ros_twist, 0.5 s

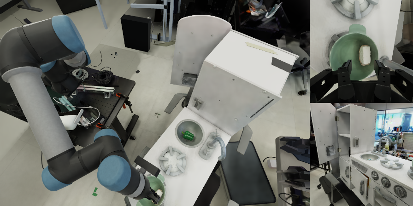R 764 -330 123, 34 -2 -94, 93 -15 34, 44. Camera 782 -325 802, -21 47 -86, 91 41 0

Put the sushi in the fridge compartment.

twist: {linear: {x: 0.037, y: 0.001, z: -0.098}, angular: {x: 0.00, y: 0.00, z: 0.06}}
gripper: {position: 0.039}
